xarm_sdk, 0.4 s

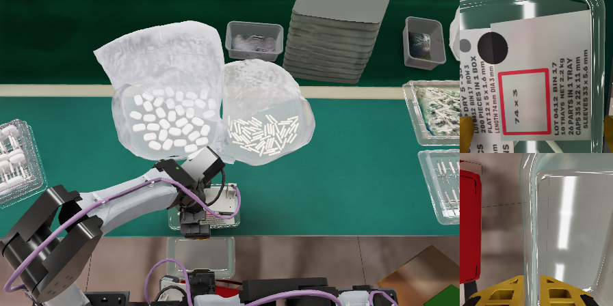R 73 43 -70, 49 1 -87, 87 0 49, 7. L 224 36 21, -3 -24 -97, -100 0 3, 93. Camera 8 4 869, 40 -4 -91, -1 -100 3
right.set_servo_cartesian([73.3, 42.9, -70.2, 150.4, -0.8, 90.2])
right.set_gripper_position(61)
left.set_servo_cartesian([223.8, 36.0, 21.4, 178.2, -14.0, -89.6])
left.set_gripper_position(848)

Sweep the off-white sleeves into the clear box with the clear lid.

right.set_servo_cartesian([73.3, 43.0, -70.2, 150.4, -0.8, 90.2])
right.set_gripper_position(0)
left.set_servo_cartesian([201.3, 53.7, 68.3, 173.7, -15.0, -88.6])
left.set_gripper_position(847)
